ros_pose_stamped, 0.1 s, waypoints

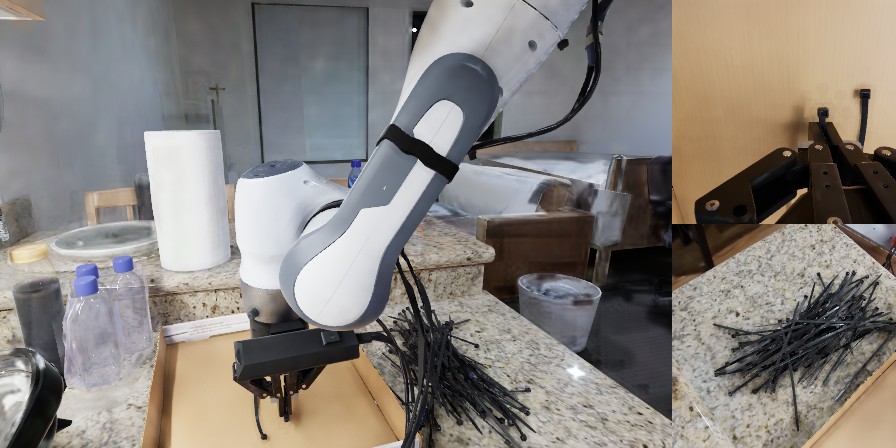R 480 304 30, 14 -4 -99, 17 98 -1, 5. Camera 12 449 417, 87 -43 -25, -45 -89 -2
pose: {position: {x: 0.4799, y: 0.3036, z: 0.0295}, orientation: {x: 0.087, y: 0.993, z: -0.013, w: 0.073}}
gripper: {position: 0.0048}

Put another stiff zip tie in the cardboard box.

pose: {position: {x: 0.4852, y: 0.3112, z: 0.0238}, orientation: {x: 0.085, y: 0.993, z: -0.007, w: 0.077}}
gripper: {position: 0.0147}
